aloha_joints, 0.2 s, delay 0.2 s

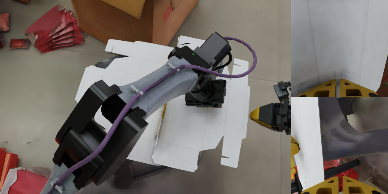R joints -29 140 86 -64 -53 -36, 352 -272 -16, 13 84 -52, -5 -52 -85, 0. L joints -38 140 108 -41 26 -36, 368 -154 11, -6 -50 -86, -10 -86 51, 0. Camera 118 7 700, 34 4 -94, 10 -99 0
[-0.671, 2.441, 1.885, -0.717, 0.445, -0.624, 0.00, -0.498, 2.448, 1.494, -1.124, -0.931, -0.630, 0.00]

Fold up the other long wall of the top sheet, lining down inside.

[-0.671, 2.454, 1.875, -0.720, 0.439, -0.622, 0.00, -0.433, 2.391, 1.425, -1.073, -0.937, -0.544, 0.00]
